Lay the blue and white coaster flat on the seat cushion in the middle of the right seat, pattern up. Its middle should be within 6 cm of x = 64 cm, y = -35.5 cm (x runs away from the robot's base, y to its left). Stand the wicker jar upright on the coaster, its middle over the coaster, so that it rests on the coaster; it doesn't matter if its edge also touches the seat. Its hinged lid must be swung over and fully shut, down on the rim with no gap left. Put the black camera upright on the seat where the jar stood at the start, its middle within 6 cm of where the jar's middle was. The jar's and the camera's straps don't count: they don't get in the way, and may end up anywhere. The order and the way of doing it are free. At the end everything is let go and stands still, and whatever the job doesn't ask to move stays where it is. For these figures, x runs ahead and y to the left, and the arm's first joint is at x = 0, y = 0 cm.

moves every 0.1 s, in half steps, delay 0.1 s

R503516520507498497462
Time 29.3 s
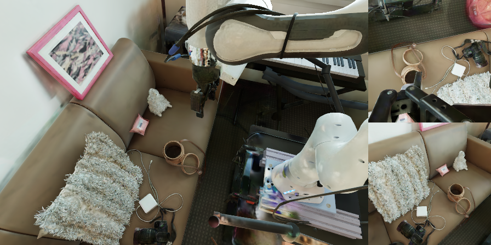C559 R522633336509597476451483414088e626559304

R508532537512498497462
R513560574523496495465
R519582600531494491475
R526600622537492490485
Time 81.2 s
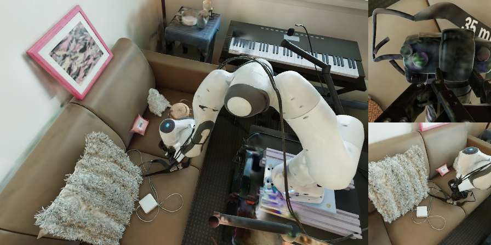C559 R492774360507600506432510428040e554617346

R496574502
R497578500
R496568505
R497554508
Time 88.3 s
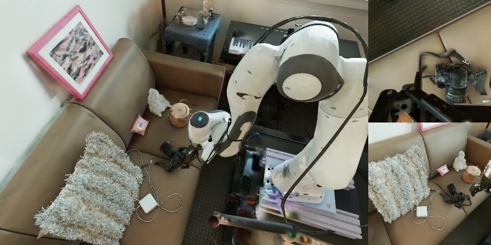C559 R523742346506600506430508429088e575579334

done
